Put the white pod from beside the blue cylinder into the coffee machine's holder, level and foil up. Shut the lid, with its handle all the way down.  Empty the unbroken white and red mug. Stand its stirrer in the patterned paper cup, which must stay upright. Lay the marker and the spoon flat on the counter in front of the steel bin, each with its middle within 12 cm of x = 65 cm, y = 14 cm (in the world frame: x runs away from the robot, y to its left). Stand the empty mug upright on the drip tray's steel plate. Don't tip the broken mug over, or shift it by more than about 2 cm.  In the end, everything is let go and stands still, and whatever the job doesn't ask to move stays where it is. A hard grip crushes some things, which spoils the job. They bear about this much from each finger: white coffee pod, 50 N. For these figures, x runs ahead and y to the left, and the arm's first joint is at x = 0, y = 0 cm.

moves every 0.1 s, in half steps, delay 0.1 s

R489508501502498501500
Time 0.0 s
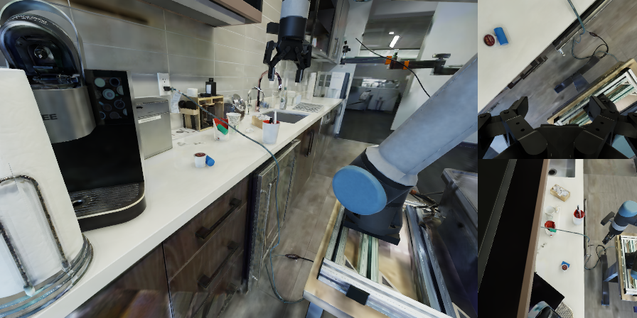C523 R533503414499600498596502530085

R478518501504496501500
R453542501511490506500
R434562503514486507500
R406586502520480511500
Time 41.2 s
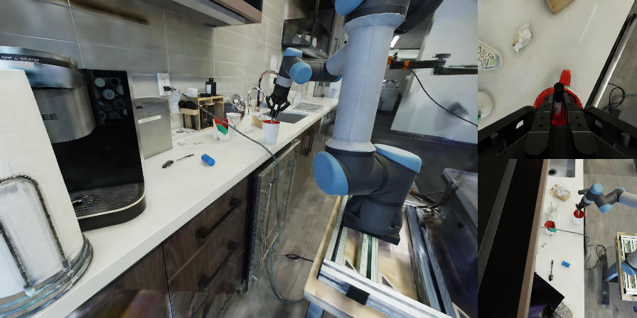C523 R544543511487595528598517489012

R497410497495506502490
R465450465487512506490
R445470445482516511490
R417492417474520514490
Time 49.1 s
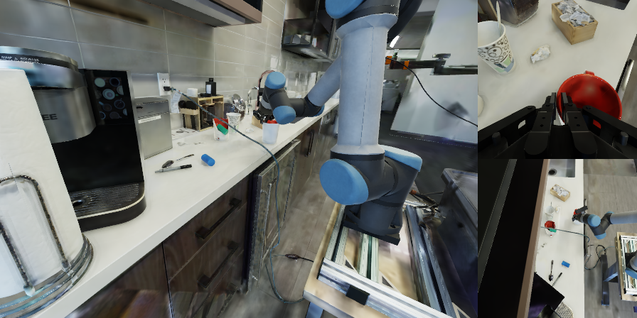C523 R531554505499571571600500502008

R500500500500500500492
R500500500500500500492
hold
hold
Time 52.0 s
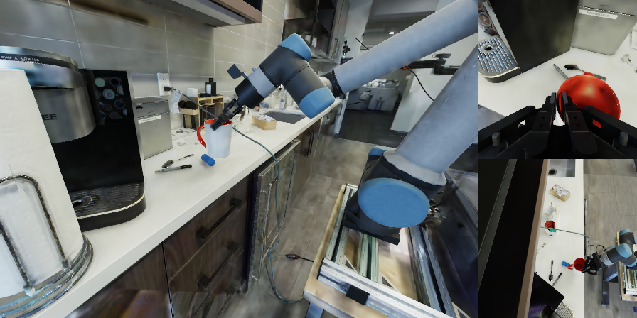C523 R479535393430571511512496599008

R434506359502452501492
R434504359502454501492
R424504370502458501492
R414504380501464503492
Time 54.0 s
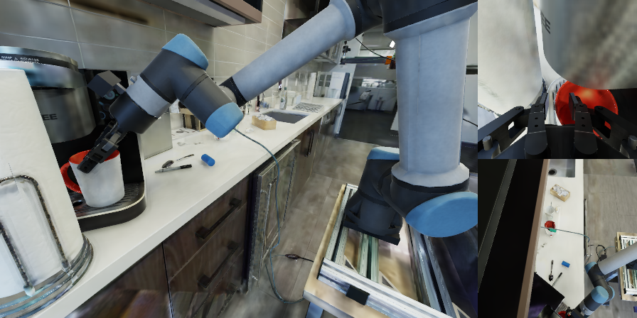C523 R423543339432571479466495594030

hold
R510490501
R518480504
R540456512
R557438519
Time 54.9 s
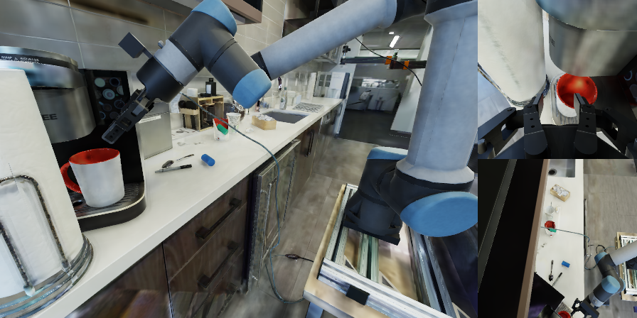C523 R437525343432571479466495594049

R549430517500500500530
R536452512500500500518
R517480506500500500507
R509490503
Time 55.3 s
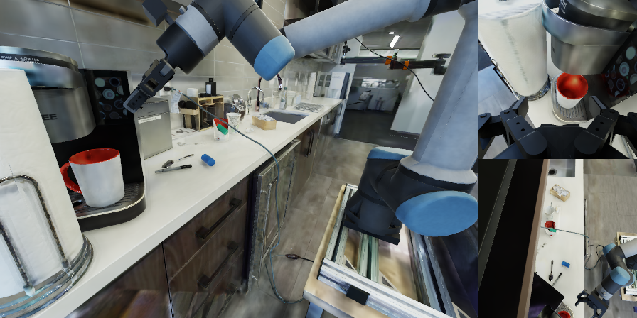C523 R446513346432571479466495594085

hold
hold
hold
hold
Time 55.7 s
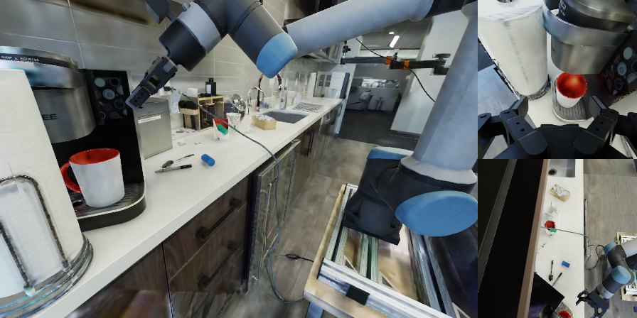C523 R446513346432571479466495594084

hold
hold
hold
hold
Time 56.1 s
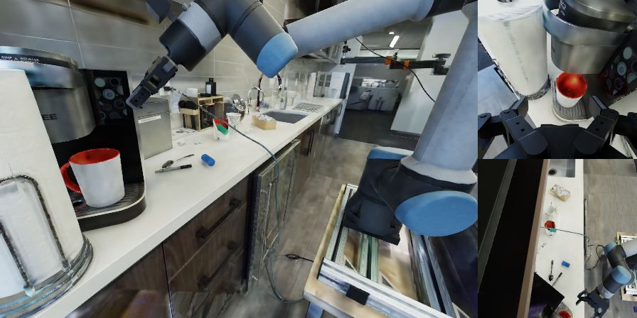C523 R446513346432571479466495594084

hold
hold
hold
hold
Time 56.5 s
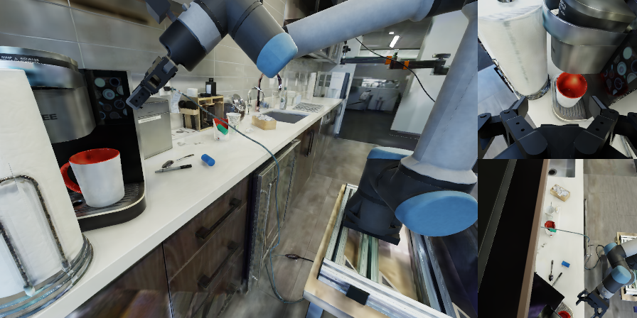C523 R446513346432571479466495594084

done
